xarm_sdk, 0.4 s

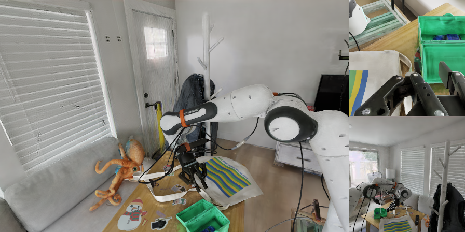R 469 71 88, -70 40 -59, 49 87 0, 33. Camera 262 575 629, 50 -79 -37, -86 -51 -6
arm.set_servo_cartesian([469.3, 71.5, 88.5, 180.0, -53.9, 150.4])
arm.set_gripper_position(316)

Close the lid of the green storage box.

arm.set_servo_cartesian([466.6, 71.7, 86.0, 179.9, -54.5, 150.4])
arm.set_gripper_position(314)
